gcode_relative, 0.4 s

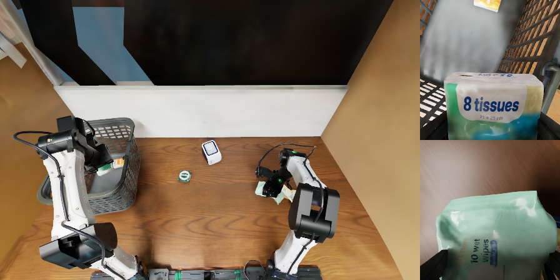R 320 -286 107, -4 27 -96, 79 -57 -20, 63. L 332 392 330, 38 15 -91, 52 -85 8, 51. Camera -40 -1 871, 67 -2 -74, -2 -100 1

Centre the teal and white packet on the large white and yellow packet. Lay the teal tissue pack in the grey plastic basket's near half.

T1 G91 G1 X6.1 Y-34.0 Z5.5 A0.4 B1.0 C-2.4 S59.7
T2 G91 G1 X5.0 Y29.5 Z-50.5 A-2.1 B5.4 C4.1 S47.6
